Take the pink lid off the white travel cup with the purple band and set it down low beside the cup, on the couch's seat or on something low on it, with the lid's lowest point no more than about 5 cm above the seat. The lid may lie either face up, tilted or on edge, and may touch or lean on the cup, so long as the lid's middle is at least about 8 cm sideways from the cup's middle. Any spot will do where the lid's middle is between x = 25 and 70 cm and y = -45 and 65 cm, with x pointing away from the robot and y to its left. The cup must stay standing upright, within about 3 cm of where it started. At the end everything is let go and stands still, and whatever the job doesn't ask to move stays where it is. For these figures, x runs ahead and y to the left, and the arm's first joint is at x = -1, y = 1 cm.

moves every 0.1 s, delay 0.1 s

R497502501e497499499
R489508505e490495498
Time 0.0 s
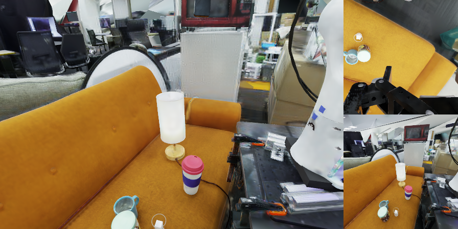C529 R511500307492596472500472404089e637433332

R477518510e478489495
R462531519500501501500e463483493
R449546529500502502500e446477491
R440561540e430475491
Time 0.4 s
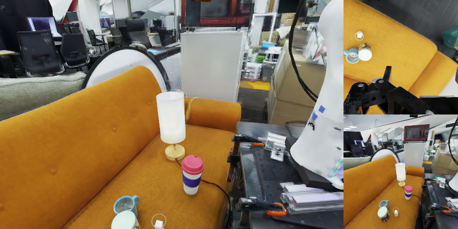C529 R506505310491596473499473404089e632431332

R437575549500503501500e415475494
R437588558501503501500e403479499
R443600567502503501500e394486506
R453611575503503500500e387495514
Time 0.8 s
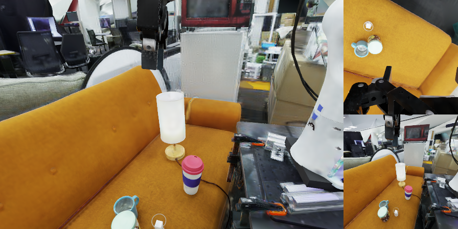C529 R490526324489596475496474404089e612425331

R468582555502502500500e416500513
R478587558504502500500e415508520
R486593562505502500500e415517526
R498607574507503500500e408527535
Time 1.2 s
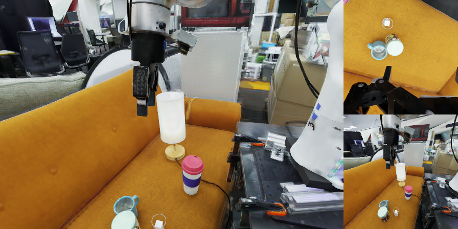C529 R483555343489597479492478403089e585424335

R501584558505502499500e428524529
R514591559506502498500e428532536
R523592556507501497500e432540541
R535598558509500497500e432549547
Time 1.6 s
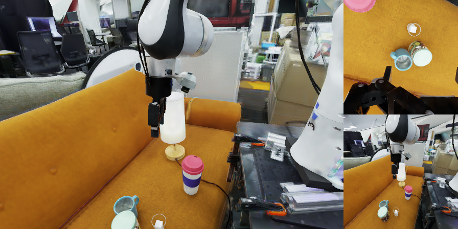C529 R488582362491599486489485402089e564431344

R547601556509499495500e435556551
R554595548508499494500e443560551
R553583538507499494500e454558547
R546567529506498496500e466552540
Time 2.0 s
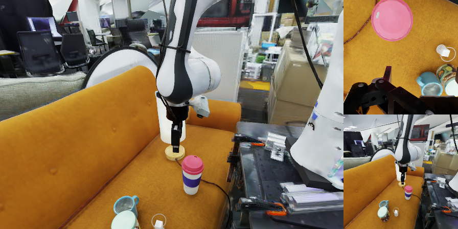C529 R505610377498600494488494401089e547445357

R534550521505498497500e476542531
R519533515503498499500e485530522
R505517510e492518513
R496507508
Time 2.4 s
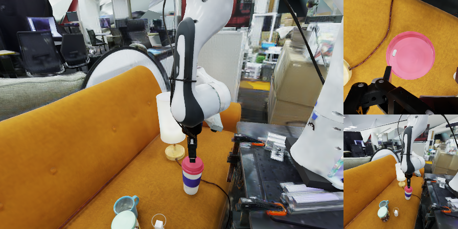C529 R518625382504600498489498401089e540456365

R492501507502499503500
R493499506502500503500
R495499505
R496500505
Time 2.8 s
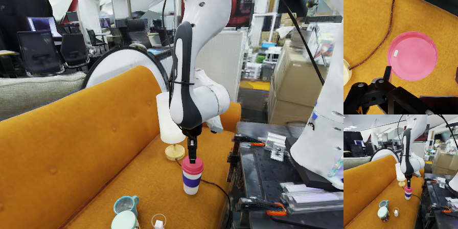C529 R517626383503600498489499401089e539458366

R497501505
R498501504
R499501502
hold
